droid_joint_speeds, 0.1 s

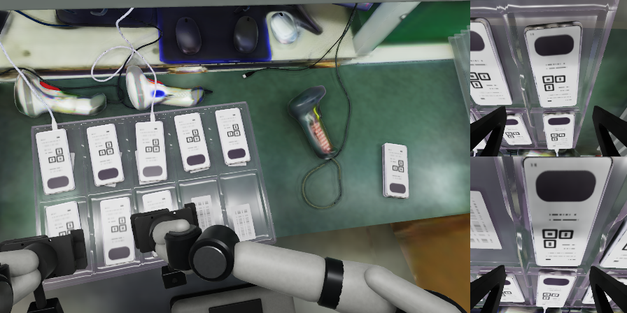R joints -54 -12 -75 -62 -62 -19 -66, 459 194 64, 35 2 -94, -6 100 -1, 74. L joints -51 69 -60 -85 -90 -48 -9, 433 394 91, 27 0 -96, -2 100 0, 79. Camera 400 165 772, 23 -18 -96, -15 -98 15

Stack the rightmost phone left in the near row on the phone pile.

[0.05, -0.10, 0.01, 0.14, -0.06, -0.02, 0.03, 0.16, 0.00, 0.00, 0.00, 0.00, 0.00, 0.00, 0.00, 0.13]
